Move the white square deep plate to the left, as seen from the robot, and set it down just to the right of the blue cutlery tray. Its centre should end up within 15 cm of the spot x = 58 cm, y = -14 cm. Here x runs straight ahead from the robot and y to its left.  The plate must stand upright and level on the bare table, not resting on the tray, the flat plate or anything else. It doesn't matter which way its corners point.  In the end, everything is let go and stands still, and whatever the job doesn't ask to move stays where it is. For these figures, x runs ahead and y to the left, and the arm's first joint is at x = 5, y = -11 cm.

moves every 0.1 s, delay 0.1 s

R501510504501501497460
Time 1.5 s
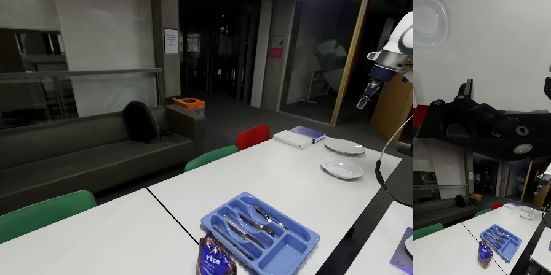C523 R663549466483597518432502426088e719493342

R503521508503502495460
R505534514505503491460
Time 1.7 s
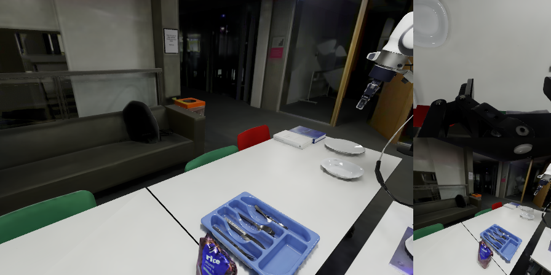C523 R663550466483597518432502426081e718493342

R506543518506505489460
R506543518506505489460
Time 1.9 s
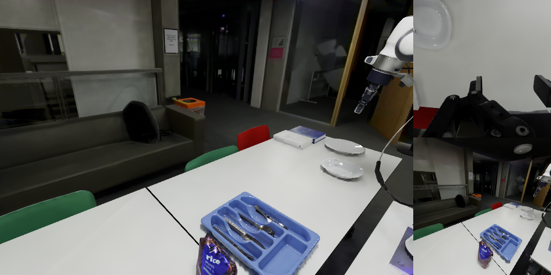C523 R664555467487597520432506427062e718492343

R507544519507505488469
R508543521507505488479
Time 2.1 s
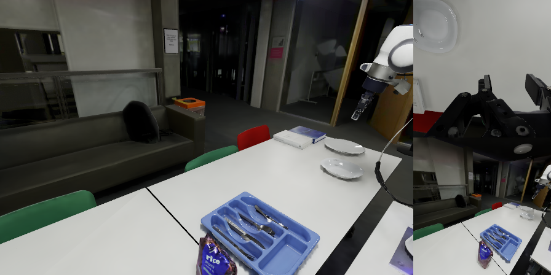C523 R664561469493597522431511428043e715491344

R508544521508505488488
R508545522507505488500
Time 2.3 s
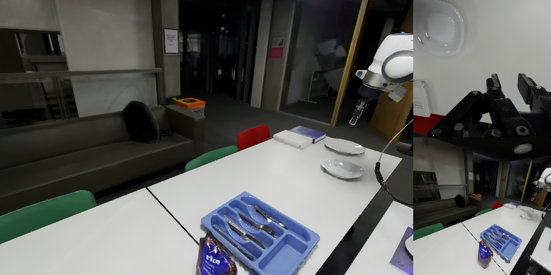C523 R665569472500597526430519431026e712489346

R508546522507506488500
R508546522507506488500
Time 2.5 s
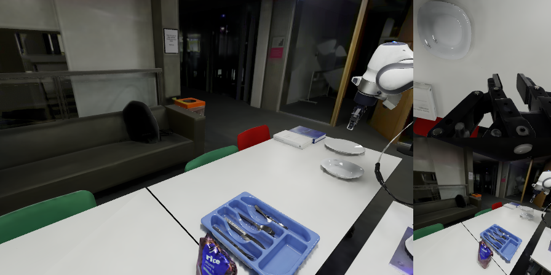C523 R666576474507596529430525433026e708487349

R508546522508505488500
R507547523508505488500
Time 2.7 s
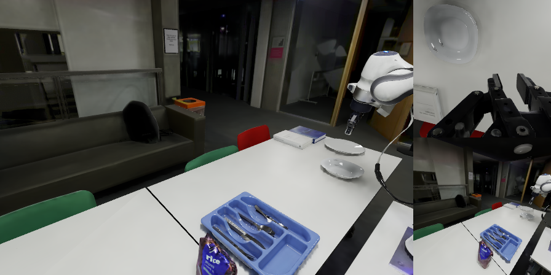C523 R667581476512594531430530435026e705486351

R507547522507505488500
R506547522507505488500
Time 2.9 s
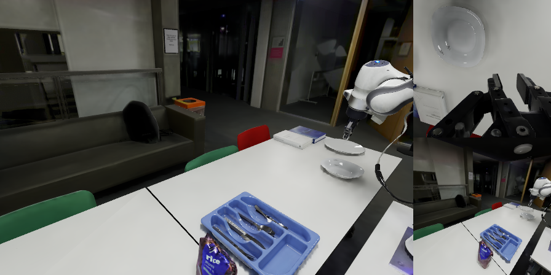C523 R669589479520592535431538439026e699484357

R505548523507505489500
R504547523506504489500
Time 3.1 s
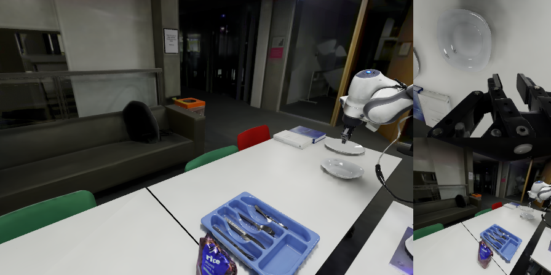C523 R670594481525590536432543441026e695483361

R504548524506504490500
R503547526506505490500
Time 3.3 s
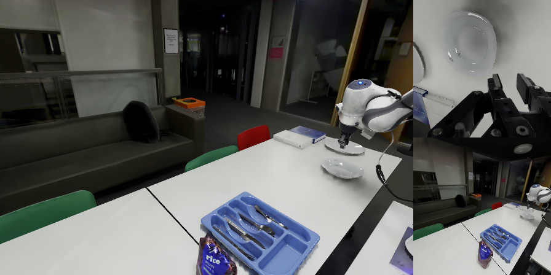C523 R671601483532587538434549443026e691482368

R501546528507505490500
R500547529507505490500
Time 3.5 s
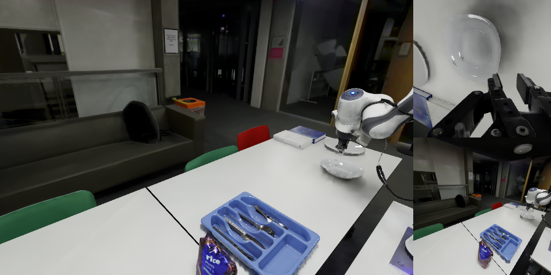C523 R672608485538583540436555446026e688482376

R501548529507505490500
R503547529506505489500
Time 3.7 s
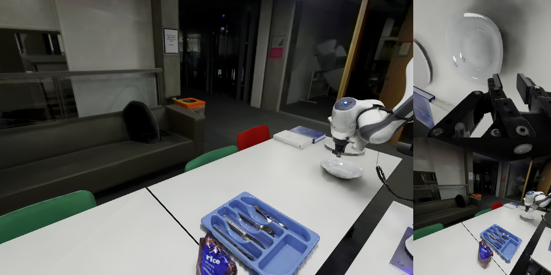C523 R673615487542580542438559449026e685483384

R504547530507505488500
R503545529507505489500
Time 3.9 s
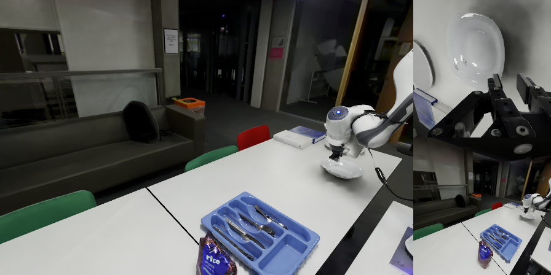C523 R674621490547577543440564452026e682485393

R501542527507505490500
R499535524506504491500
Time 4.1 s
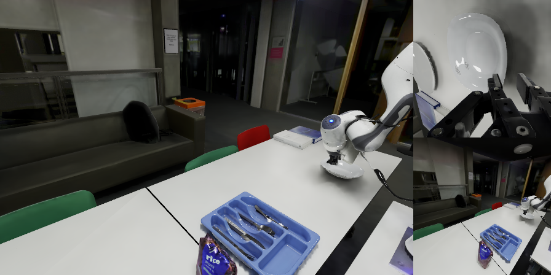C523 R675628492553573544442568455026e679489402

R499528522505503492500
R499521519505502493500
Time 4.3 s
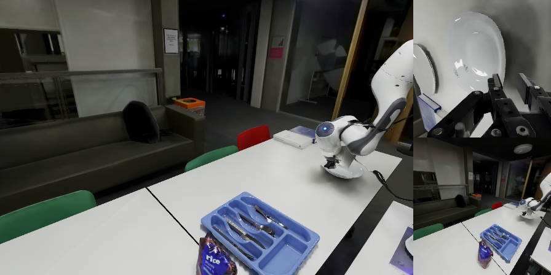C523 R675633494556570544444571457026e677492409

R499516517505502494500
R500513515505501495500
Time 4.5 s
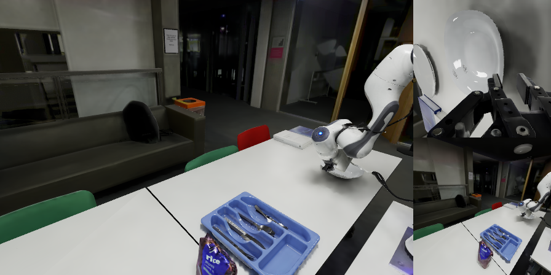C523 R675637496559568544446573459026e675495413

R500510514504501496500
R500509513504501496500
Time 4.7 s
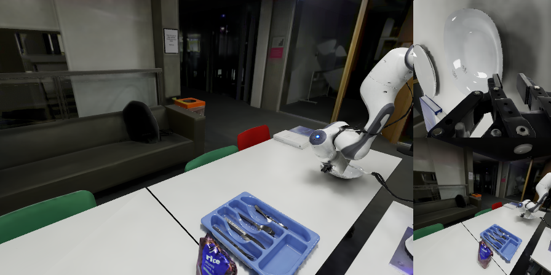C523 R675639497560566544447575460026e674497416

R501507512504501496500
R501507512504501496500
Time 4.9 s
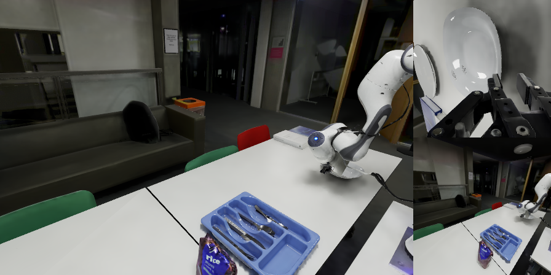C523 R675641498562565545448576461026e673499418

R501507511504501497500
R501504510503500497500
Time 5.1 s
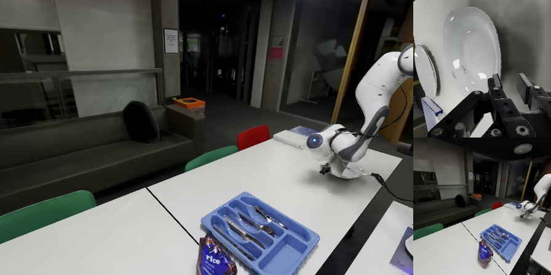C523 R675642498562564545449577462026e672499419

R501501509503500498500
R501499508503500498500
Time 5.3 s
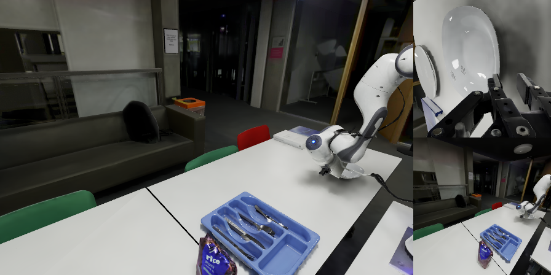C523 R675643498563564545449577462026e672500420

R500497508503500498500
R500497507503500498500
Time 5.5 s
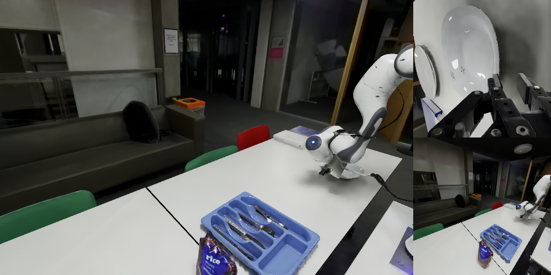C523 R676643499563563545449577462026e671501420

R500498506
R500500504
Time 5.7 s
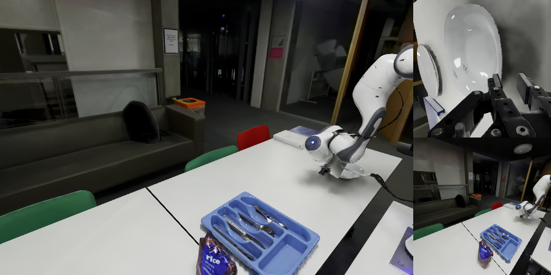C523 R676642500564562546450578463026e671501420

R500501502
hold
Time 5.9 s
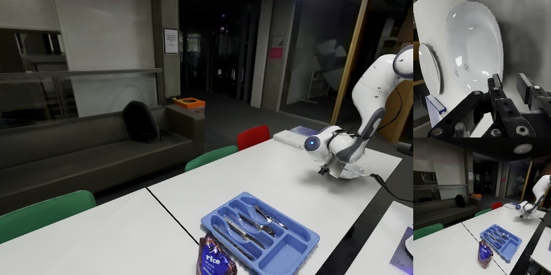C523 R675642500564561546450579464026e671501421

hold
hold
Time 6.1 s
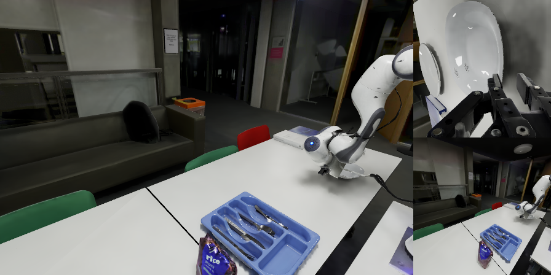C523 R675643501564561546450579464026e670502421

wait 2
R508507504
R515514508
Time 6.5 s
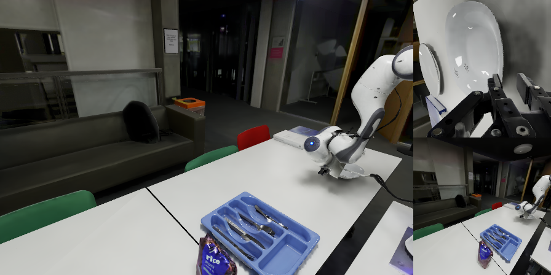C523 R676643501564561546451579464026e670502421

R515515508
R516519509
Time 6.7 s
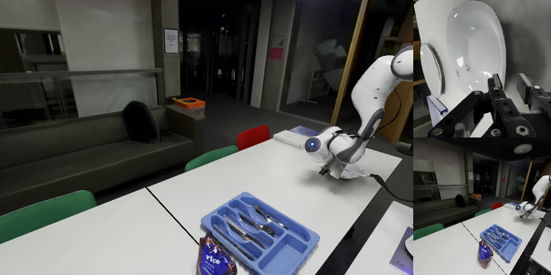C523 R678644502565560547451580465026e670502422

R513520510
R512520510498500503500
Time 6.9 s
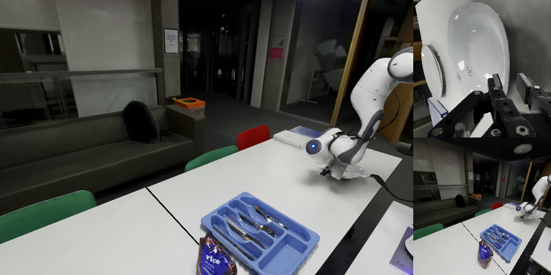C523 R681645503566559547452581465026e670504424

R510519510498500504500
R508517508498500504500
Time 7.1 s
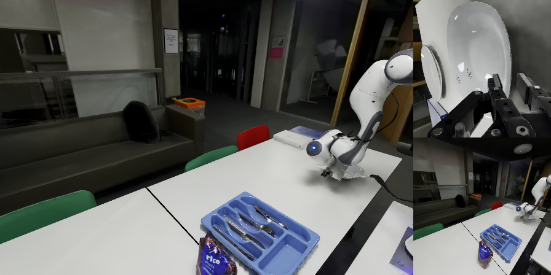C523 R683648505566559547453581465026e670506426

R506515507498500504500
R504513506498500504500
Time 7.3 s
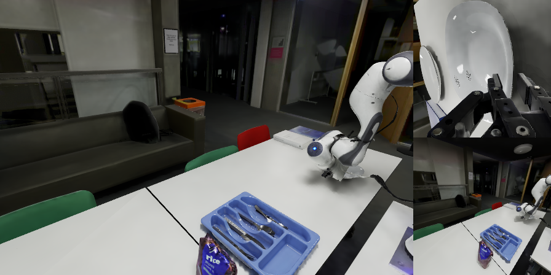C523 R685649506566559547453581465026e671507427

R503513505498500504500
R504512505499500504500
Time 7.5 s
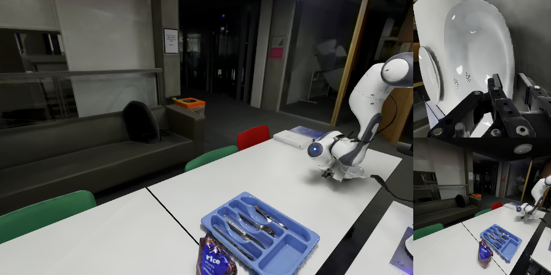C523 R685650506566559547453581465026e671508428

R504512505499499504500
R503511503498499504500
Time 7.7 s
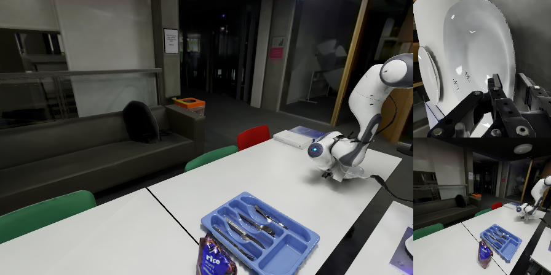C523 R686651507566559547453581465026e671509429

R501509501498500504500
R499507500498500504500
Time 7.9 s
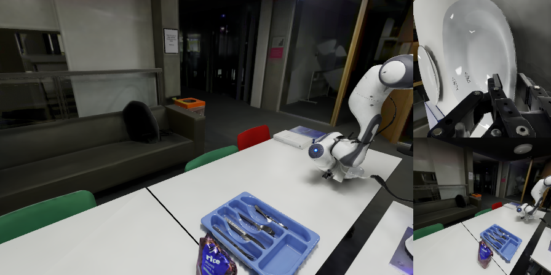C523 R687652508566559547453581465026e671509429

R498506500498500504500
R498505500498500504500
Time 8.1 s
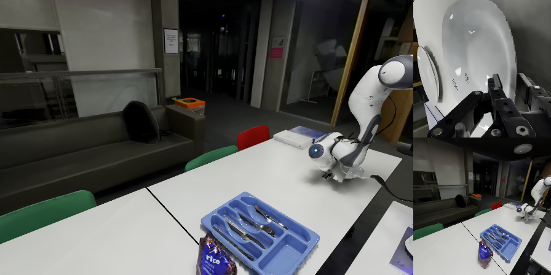C523 R687652508566559547453581465026e671509430

R498505499498500503500
R499504499498500503500
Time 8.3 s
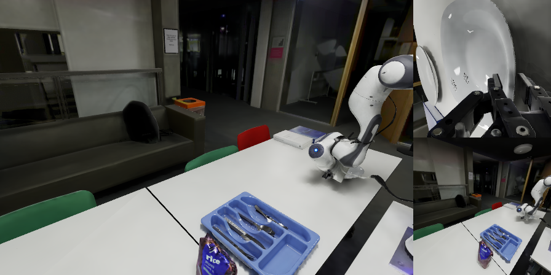C523 R687653508565560547452580465026e671509430

R499503499
hold
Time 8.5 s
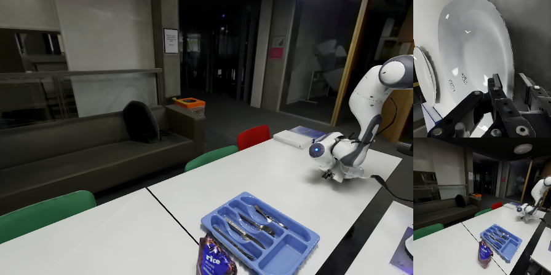C523 R687653508564561546450579464026e672509430

hold
hold
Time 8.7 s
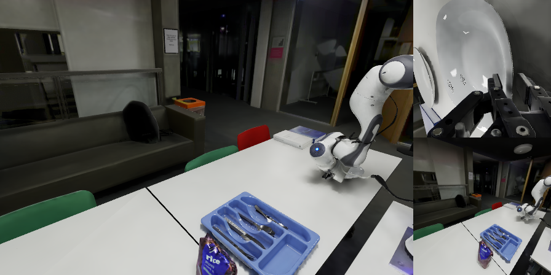C523 R687654508564562546449578464026e672509430

hold
hold
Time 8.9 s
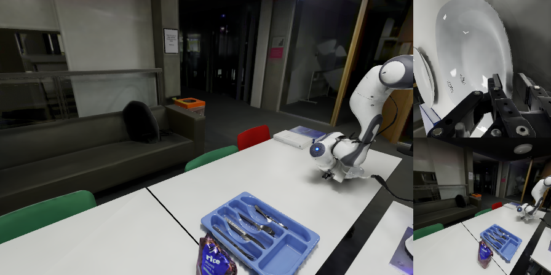C523 R687654508564562546450578464026e672509430

hold
hold
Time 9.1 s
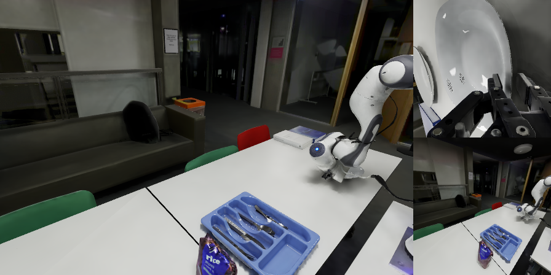C523 R686654508563562546450578463026e672509430

hold
hold
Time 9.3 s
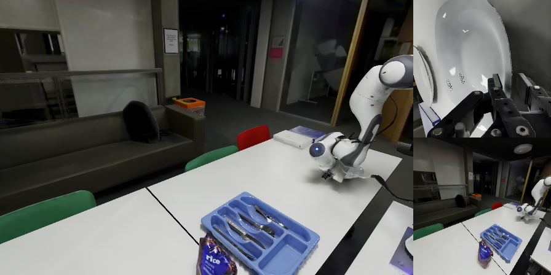C523 R686654508563562546450578463026e672509430

R501499500501500499474
R501499500501500499474
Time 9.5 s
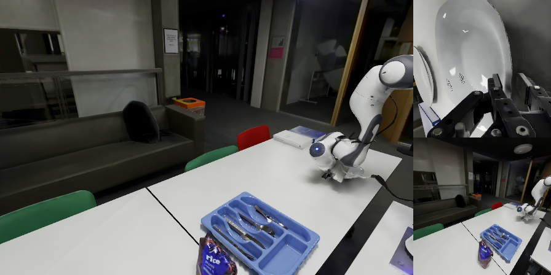C523 R686654508563562546450578463025e672509430

R501499500501500499476
R501499500501500499486
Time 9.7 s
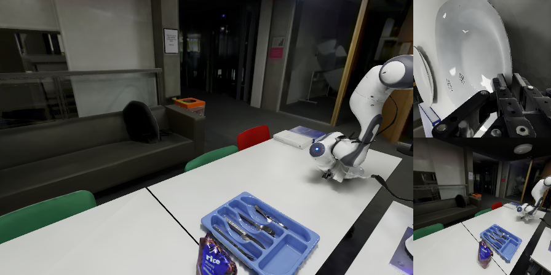C523 R687654508563562546450578463010e672509430

R500500499500500500495
R500502498500500500495
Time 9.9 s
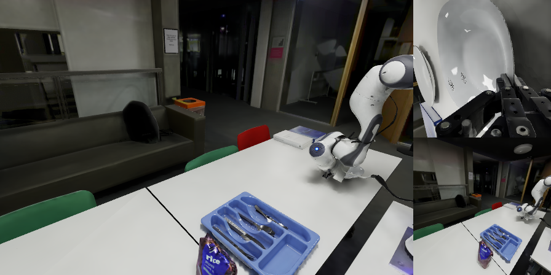C523 R687653508564562546450579464005e672509430

R500502498500500500495
R500502498
R500502498
R500502498
R500501498
R500496498
R499491498
R499481498
R500470498501500499495
R500461498
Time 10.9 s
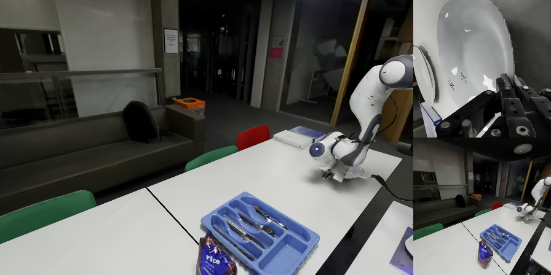C523 R687653508564562546450579464005e672509430

R500453498501500498495
R501456499
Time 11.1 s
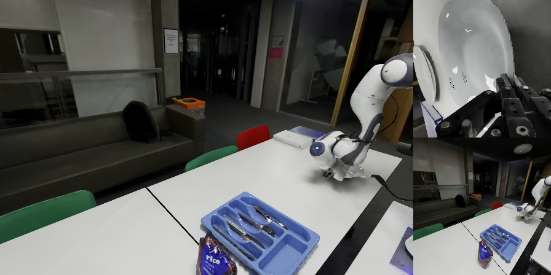C523 R686651508563562547451579463005e673507428

R502462499
R503470499
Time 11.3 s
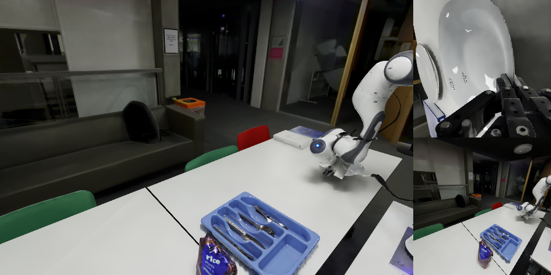C523 R686648508563561547451579463005e673506427

R504476498
R503479500
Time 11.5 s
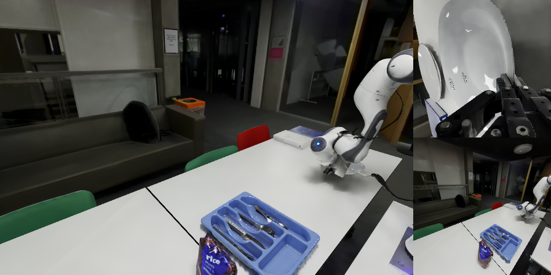C523 R686646508563562547451579463005e673504425

R503483501
R502489502
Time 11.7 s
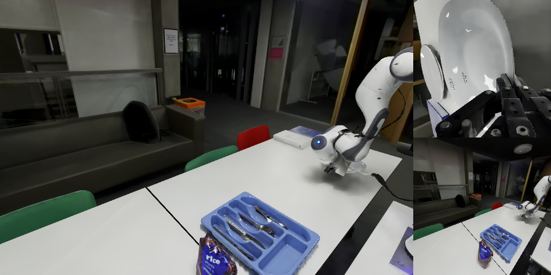C523 R686643507564561547451579463005e674503423

R502495502
R501500501
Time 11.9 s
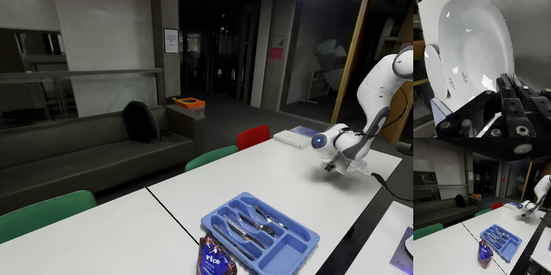C523 R686641507564560547452580464005e674501422

R501503501
R501504502
